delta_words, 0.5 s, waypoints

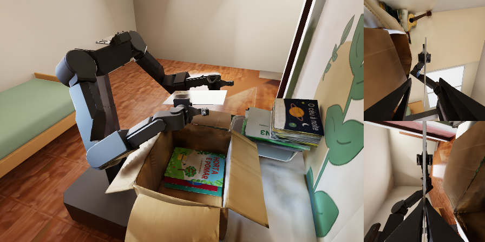R 26 434 771, 28 14 95, 9 98 -17, 3. L 157 459 977, -27 -14 -95, -9 -98 17, 56. Camera 768, 0 56 83, 100 0 0

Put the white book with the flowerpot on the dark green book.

R close 3 L left 18 up 12 near 61 cw 1 close 29
